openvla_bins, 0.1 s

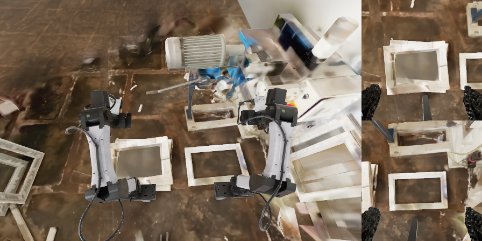R 340 -9 792, -4 5 100, 100 -2 4, 94. L -288 7 769, -3 7 100, 100 -2 3, 94. Camera 1375, 2 -51 -86

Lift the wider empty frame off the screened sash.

123 130 133 123 127 127 255 128 128 128 128 128 128 255
